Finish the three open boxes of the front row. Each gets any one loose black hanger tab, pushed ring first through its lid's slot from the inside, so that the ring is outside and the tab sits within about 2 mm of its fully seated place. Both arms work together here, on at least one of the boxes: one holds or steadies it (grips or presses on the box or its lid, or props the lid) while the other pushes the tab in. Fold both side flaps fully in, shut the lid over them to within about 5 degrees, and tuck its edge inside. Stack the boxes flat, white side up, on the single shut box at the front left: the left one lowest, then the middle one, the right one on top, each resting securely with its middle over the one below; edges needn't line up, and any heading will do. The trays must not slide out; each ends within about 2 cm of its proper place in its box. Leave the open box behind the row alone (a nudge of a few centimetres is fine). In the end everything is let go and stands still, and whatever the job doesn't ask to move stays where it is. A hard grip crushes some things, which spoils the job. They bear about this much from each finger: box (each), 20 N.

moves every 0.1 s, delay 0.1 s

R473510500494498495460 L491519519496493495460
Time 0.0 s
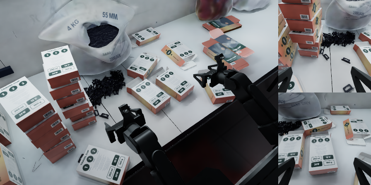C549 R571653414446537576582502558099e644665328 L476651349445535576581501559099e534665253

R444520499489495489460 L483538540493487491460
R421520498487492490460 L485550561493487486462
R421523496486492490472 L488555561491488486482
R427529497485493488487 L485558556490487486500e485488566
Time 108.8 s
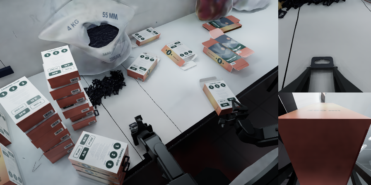C549 R619701400489499599500400499079e676648349 L492706370458551575587500549037e533666262

L505479495
L504485499
L506492499
L506498498
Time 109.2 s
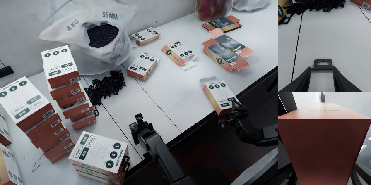C549 R619701400489499599500400499079e676648349 L492701370458550576588500548037e533666260

L506499498
L506498498
L506498498
L505499499
L502499500
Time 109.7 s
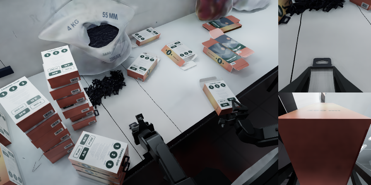C549 R619701400489499599500400499079e676648349 L493701369458550576588500548037e533666259

hold
hold
hold
L501501500500500500536
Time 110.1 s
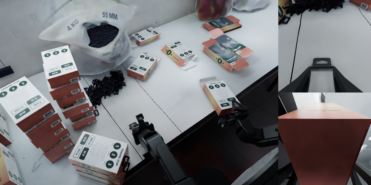C549 R619701400489499599500400499079e676648349 L493700369458550576588500548037e533666259

L500501500500500500536
L498507503500500500522
L497512506
L496518507
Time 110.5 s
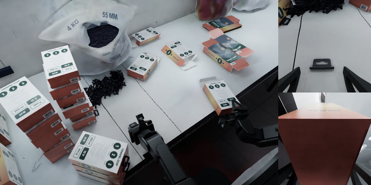C549 R619701400489499599500400499079e676648349 L492701369458548577588501548073e533666259

L495518509
L496512510
L497510509500499498500
L499507506
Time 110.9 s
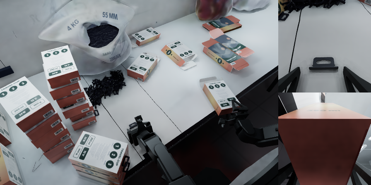C549 R619701400489499599500400499079e676648349 L491706371458549576588501548073e532666261

L499504505
L499501504
L499501504
L499501504
L499501504
L499501504
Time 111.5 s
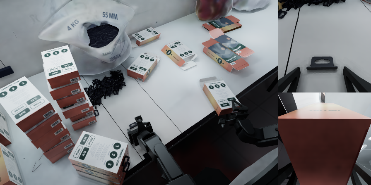C549 R619701400489499599500400499079e676648349 L491707372458550576588500548073e532666262

L500501503
hold
hold
hold
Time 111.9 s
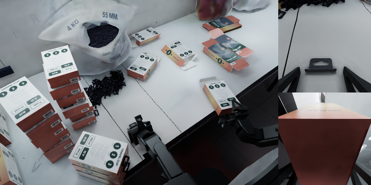C549 R619701400489499599500400499079e676648349 L491707372458550576588500548073e532666263

R500500500500500500495 L500501500499500500495
R500500500500500500495 L500500500499500500495
R500500500500500500493 L500500500500500500493
R500500500500500500493 L499500500500500501493
R500500500500500500493 L499500499500500500493
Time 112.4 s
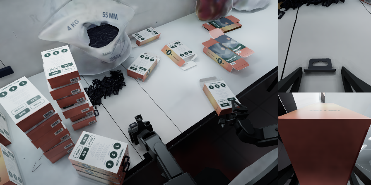C549 R619701400489499599500400499069e676648349 L492707373459550576588500548062e532666263

R500500500500500500493 L499500499500500500493
R500500500500500500493 L499500499500500500493
R500500500500500500493 L499500499500500500493
R500500500500500500493 L499500499500500501495
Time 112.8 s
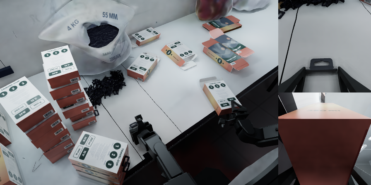C549 R619701400489499599500400499058e676648349 L492707373459550576588500548052e532666263

R500500500500500500493
R500500500500500500493
R500500500500500500495
R500500500500500500495
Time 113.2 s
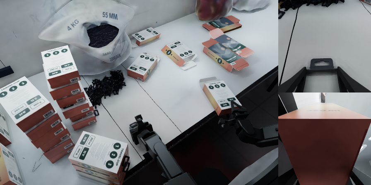C549 R619701400489499599500400499055e677648349 L492707373459550576588500548051e532666263

R500500500500500500506
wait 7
R500494500 L500496500
R500489500 L500492500
R500474500500498501500 L499478501
R498464500499497502500 L499466501
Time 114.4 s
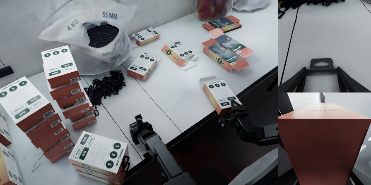C549 R619697401488500599498400500055e680644352 L492706372459552575588500548051e532666263

R495446500498490504500 L501454500503503500500
R490434500497483505500e537453521 L503451498503506500500
R483434500497476505500e533447526 L504447493504511499500
R480444498496474506500 L508444491504516497500
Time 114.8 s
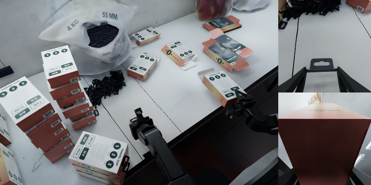C549 R617677403467504594499400504055e691629360 L494691372469554578592496539051e529665259

R477456498496472506500 L507442489504517499500
R476463499496472505500 L508442490504517499500
R476470500497473504500 L510443491504516498500
R476473499497473505500 L510442492504516499500
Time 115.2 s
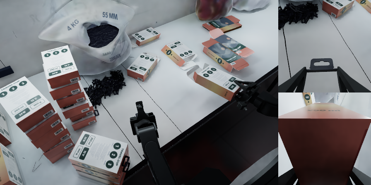C549 R608664402431507572502401512055e696612369 L501675367494555583598488515051e519662253

R477476500497474505500 L512441497505517499500
R478477500497474504500 L513441498505518499500
R479478502497474503500 L517446499504518499500
R479479503498475504500 L520449499504518499500
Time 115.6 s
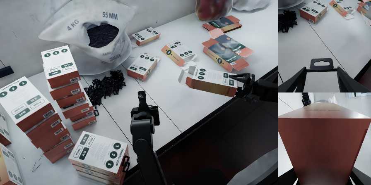C549 R598656401407507537501402521055e696602375 L507656365520553583597480489051e509658253

R480480505498476504500 L525452500504519498500
R480482506498475503500 L527456501504519498500
R480481507498475504500 L529458502503519498500
R478480508498476504500 L531460502503519498500
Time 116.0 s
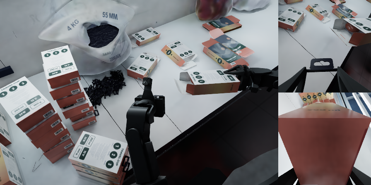C549 R591649400400505496494404526055e692599380 L518640365546549575589473463051e500653260

R474481507498476505500 L532461502504519498500
R472478507497476507500 L533463502503518498500e471478524
R474480509497478506500 L532466504503517498500e470475524
R476482509497480505500 L528471501502517501500
